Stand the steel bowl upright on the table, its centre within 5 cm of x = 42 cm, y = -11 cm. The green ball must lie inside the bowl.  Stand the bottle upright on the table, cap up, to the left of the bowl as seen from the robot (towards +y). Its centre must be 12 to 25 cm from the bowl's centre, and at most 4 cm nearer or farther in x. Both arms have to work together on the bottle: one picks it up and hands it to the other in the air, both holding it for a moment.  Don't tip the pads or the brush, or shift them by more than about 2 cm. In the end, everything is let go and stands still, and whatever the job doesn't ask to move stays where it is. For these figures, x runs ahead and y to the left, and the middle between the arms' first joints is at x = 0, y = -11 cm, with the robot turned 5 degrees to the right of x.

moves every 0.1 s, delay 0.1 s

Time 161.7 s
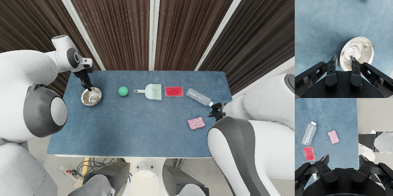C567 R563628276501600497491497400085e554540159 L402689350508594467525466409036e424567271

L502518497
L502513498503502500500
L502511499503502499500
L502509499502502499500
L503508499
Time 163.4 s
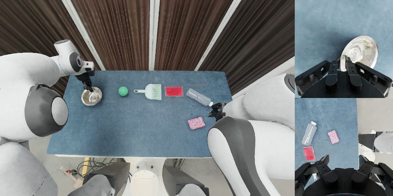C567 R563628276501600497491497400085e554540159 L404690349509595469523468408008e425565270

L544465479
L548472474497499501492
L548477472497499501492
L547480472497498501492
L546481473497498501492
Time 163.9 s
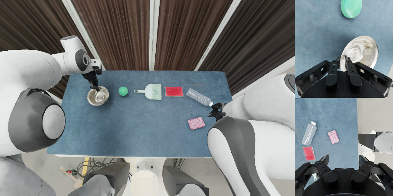C567 R563628276501600497491497400085e554540159 L421683344509594468522467408008e430558264

L545481475498498501492
L544482476
L545483476498498501492
L545485476
L545487477
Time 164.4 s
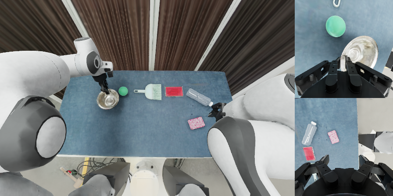C567 R563628276501600497491497400085e554540159 L438680337509593466522465409008e435553259

L545489477499498501492
L544490477
L544491477499498501492
L544493478
L544494478499498501492
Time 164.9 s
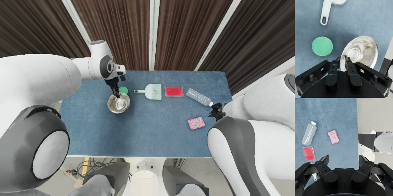C567 R563628276501600497491497400085e554540159 L456680331510593464521463410008e439551256

L543496479
L543497479
L543498479499498501492
L543499479
L542500479
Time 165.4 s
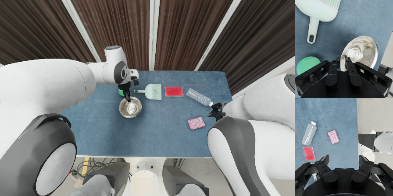C567 R563628276501600497491497400085e554540159 L473682324510592463521461410008e444551255

L542502480499498501492
L541503481
L529502487
L520509491
L514516495
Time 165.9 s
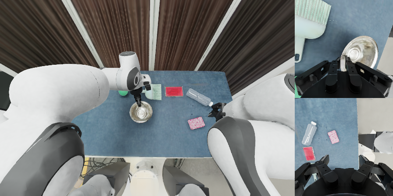C567 R563628276501600497491497400085e554540159 L488684318510592462521461410008e448551254

L511520496
L510521496
L510518497
L510514497
L510510498499498501492
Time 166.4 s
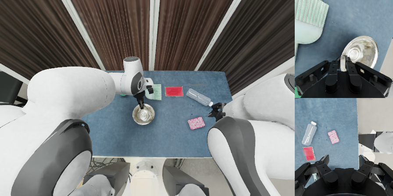C567 R563628276501600497491497400085e554540159 L490691316510592462522461411008e450553256

L508505500
L506505501
L505506502
L505508502
L505507502
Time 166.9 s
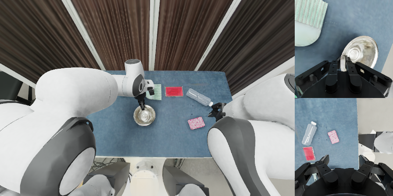C567 R563628276501600497491497400085e554540159 L491694316511592462522461411008e451554257

L505505502
L505503502
L505503502
L505503502
L505503502
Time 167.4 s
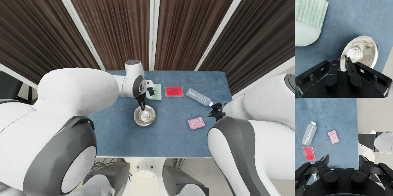C567 R563628276501600497491497400085e554540159 L491694315511592462523461411008e451555258

L504503502
L502503502
L500503501
L499503500
L499502500
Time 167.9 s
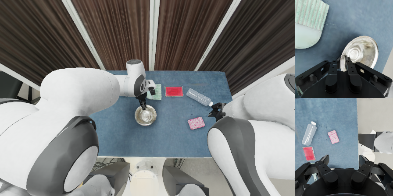C567 R563628276501600497491497400085e554540159 L492694316510592462524461411008e451556258

L499502500
L499502500
L499502500
L499502500
L499502500
L499502500
L499500500499501500528
L499498501499501500528
L498498501499501500528
L498496501499500500516
L495472509
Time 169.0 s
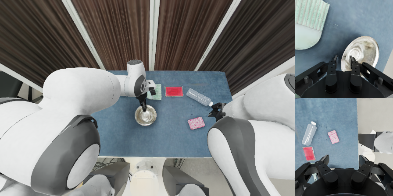C567 R563628276501600497491497400085e554540159 L493695316510592461524460411034e451556259

L493448518
L482435528503501501500
L471429535506501502500
L457444533510501503540
L448462528512502505540
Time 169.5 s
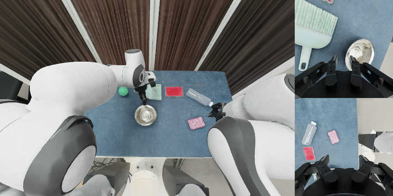C567 R563628276501600497491497400085e554540159 L491681327512593466525464410037e450554257

L445478523513502506540
L445488520515503506535
L446492518515504506522
L448491514515504506509
L458488506511504505500
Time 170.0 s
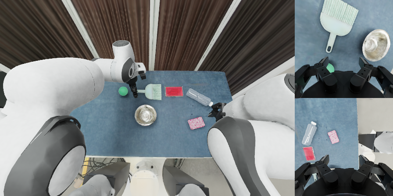C567 R563628276501600497491497400085e554540159 L475680340507598482528481406085e446552255

L463486503510504504500
L467485501509504504500
L468485501508504504500
L470485500507504504500
L472485498506504503500
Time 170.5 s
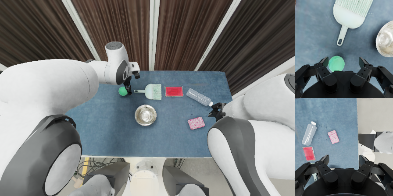C567 R563628276501600497491497400085e554540159 L467681346504600491529490405085e445551255

L474485497506505503500
L476485495505505503500
L477484495505504503500
L477484495505504503500
L477484494505504503500
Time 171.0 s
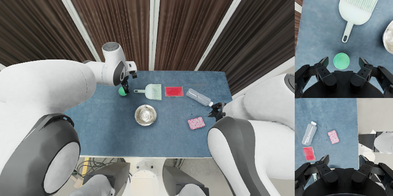C567 R563628276501600497491497400085e554540159 L464681348503600496529495404085e444551255

L480484492504504503500
L482484490503504502500
L485484489502504502500
L485484489502504502500
L486484489502504502500
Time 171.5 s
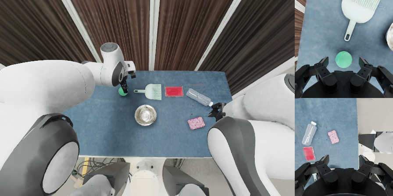C567 R563628276501600497491497400085e554540159 L462681349502600498529497404085e444550254

L486485489502504502500
L487485490501503502500
L491487492
L495491495
L499496497
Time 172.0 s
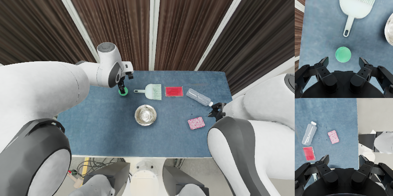C567 R563628276501600497491497400085e554540159 L459678347500600499526499403085e442548251

hold
L502503501
L502503502
L502503503
L502503503
L502503503
L502503503
L502503503
L502502503
L501502503
